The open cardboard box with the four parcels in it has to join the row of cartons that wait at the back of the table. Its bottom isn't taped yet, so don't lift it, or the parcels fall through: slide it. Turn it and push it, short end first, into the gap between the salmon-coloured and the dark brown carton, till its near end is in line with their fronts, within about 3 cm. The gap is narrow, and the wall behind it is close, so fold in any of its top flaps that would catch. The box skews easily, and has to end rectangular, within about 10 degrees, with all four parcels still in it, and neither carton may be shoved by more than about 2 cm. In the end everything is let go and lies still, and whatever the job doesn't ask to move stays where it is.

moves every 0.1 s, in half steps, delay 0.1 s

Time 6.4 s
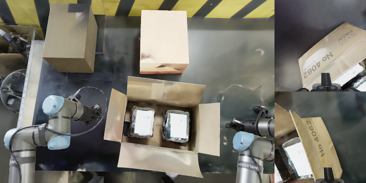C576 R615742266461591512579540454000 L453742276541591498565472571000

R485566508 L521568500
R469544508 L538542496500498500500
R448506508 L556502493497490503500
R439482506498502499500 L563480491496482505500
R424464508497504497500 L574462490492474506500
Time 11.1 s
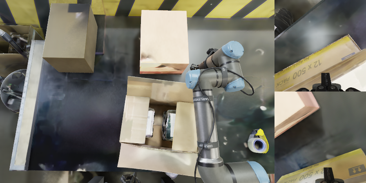C576 R577746331479598496584516447000 L497750206513590542419485557000

R496554480 L501566517
R493520462 L503528539498498499500
R494496452500502500500 L504504548
R492470435499508502500 L506462561494496498500
R492458433497514503500 L506444563491494495500
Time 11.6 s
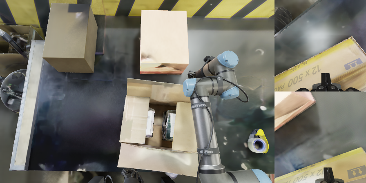C576 R576750323479598496583515446000 L498756214513590541418486556000

R490456423497516503500 L508434573488492492500
R488462419496516502500 L507442577488492492500
R488476413496518502500 L509456587488490495500
R489484411497518503500 L508464592488490495500
R488502410497520503500 L510484596488490495500
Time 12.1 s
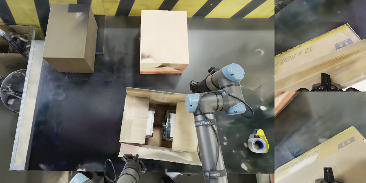C576 R575743306477597497575515436000 L500744230514593535414494551000

R489510411497518503500 L510494599487490494500
R488526416495518503500 L511514597487490497500
R490534420497518503500 L510524596487490497500
R490550428497518503500 L509544587489490498500
R491556434497518503500 L508554583489490498500
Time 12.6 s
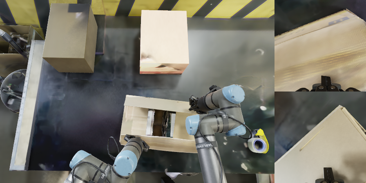C576 R572750285475597498563515424000 L503746254515595526410503544000

R493558449495516503500 L506560566490490499500
R493554459496514502500 L504558554490492499500
R495548472497512500500 L503552537493492499500
R496542478499510502500 L502548531493494499500
R499524489499506502500 L501528517
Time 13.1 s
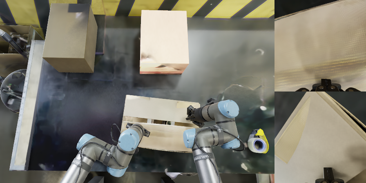C576 R571762276473596498554513417000 L504759265514597520407506538000

R498510496 L501514508
hold
hold
R511480499499506502500 L491482495
R525460498497512500500 L484466488502500501500
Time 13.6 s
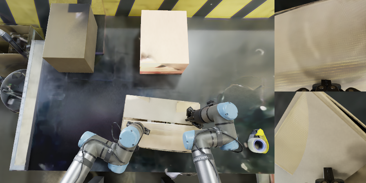C576 R571763276473596498553513416000 L504760266514597519407506537000

R556456487496522502500 L469454478503498505500
R575466480495526503500 L461454472503498508500
R600486467492532503540 L449474461503496508500
R611498461492534503540 L444492457503498508500
R612524459492538503540 L440508456503496508500
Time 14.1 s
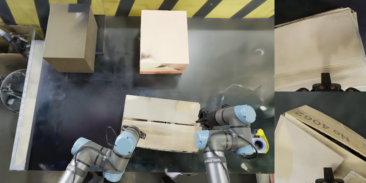C576 R589757271471596499534510406012 L495753259509597522406501535000

R603544460492538503540 L442508458503498508500
R558582476493534502540 L440510456503496508500
R522610487493528502540 L440510456505498510500
R490628496493524502540 L442510458505496510500
R487628497493522502528 L443510456503498508500
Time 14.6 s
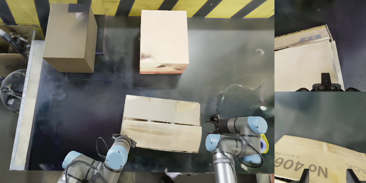C576 R602775265469595502509505400071 L482755249501597525406493533000

R484626497496520502516 L442510458503496508500
R486628498496520502500 L439512458503496508500
R486618498496520502500 L439518461504496511500
R486612498493518502500 L439522463504498511500
R489582498496514502500 L441530467504498511500
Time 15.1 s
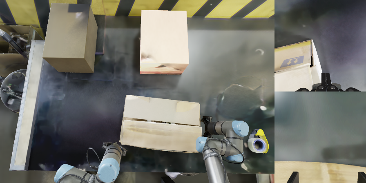C576 R598803265468595504493501400087 L468758240493596527406485531000

R493558499496510502500 L441534470505496510500
R486518501 L443540477505496510500
R477498502 L445542481505496510500
R472482502 L447548488504496511500
R472480502 L450552491504496511500
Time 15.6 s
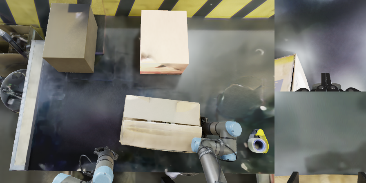C576 R595809265468595503488499401087 L457766235486594530407477527000

R473480501 L452556498505496510500
R472480499 L455560500503498508500
R464474496 L458562506503498508500
R453468496502502501500 L461564506502498510500
R437462493 L462564507502496510500
